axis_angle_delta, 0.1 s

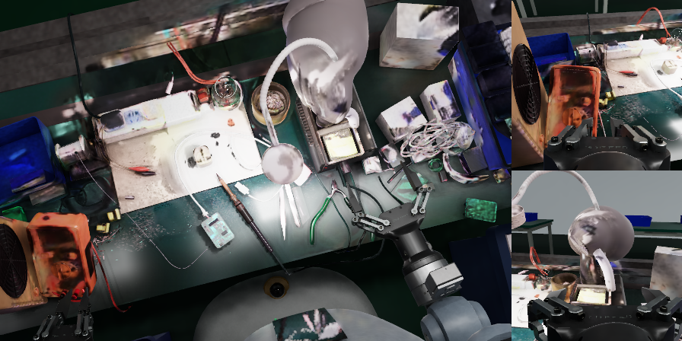R 309 -209 162, 96 13 -23, 14 -99 2, 103. L 227 350 142, 70 -12 -70, -17 -99 1, 26. Camera 183 39 1108, 19 -5 -98, -24 -97 0

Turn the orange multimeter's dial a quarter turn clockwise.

left position: -0.8 1.0 0.1; rotation: 0.32 0.89 -0.33 1.9; gripper: 2.6
